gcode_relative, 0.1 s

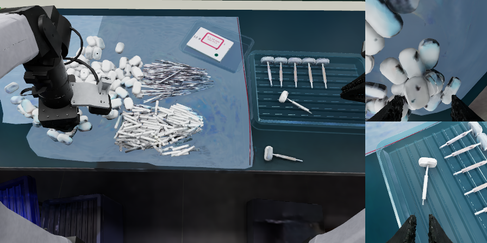R 343 -335 102, 20 64 -74, 90 -42 -12, 14. L 294 256 53, -9 20 -98, -97 -25 4, 46. Camera 60 -10 557, 42 2 -91, 2 -100 -1

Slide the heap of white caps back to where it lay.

T1 G91 G1 X0.0 Y0.0 Z0.0 A0.0 B0.0 C0.0 S14.0
T2 G91 G1 X-0.2 Y0.1 Z-2.8 A0.3 B0.0 C0.3 S45.8
